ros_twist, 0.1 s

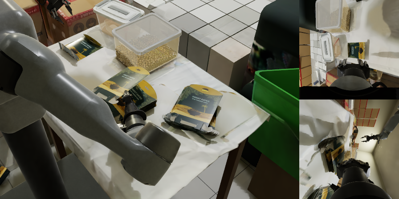R 381 -59 129, 46 86 -22, -8 28 96, 3. L 439 479 174, 38 5 -93, -92 -10 -38, 59. Camera -142 -837 1033, 45 54 -71, 77 -64 0

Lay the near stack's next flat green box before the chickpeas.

right_twist: {linear: {x: -0.035, y: 0.220, z: -0.002}, angular: {x: -0.10, y: 0.05, z: -0.47}}
right_gripper: {position: 0.000}
left_twist: {linear: {x: 0.000, y: 0.000, z: 0.000}, angular: {x: 0.00, y: 0.00, z: 0.00}}
left_gripper: {position: 0.059}
